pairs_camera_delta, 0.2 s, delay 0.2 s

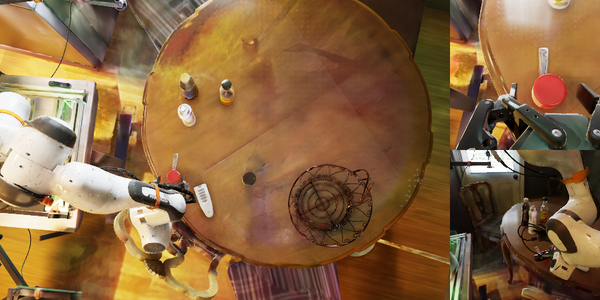R -208 106 1399, 3 -60 80, 100 5 0, 85. Camera 1444, 0 -12 -99

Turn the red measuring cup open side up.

position x=+5 y=-2 z=+22 rotation rx=-1.1 ry=+0.3 rz=+0.0 grip=+1
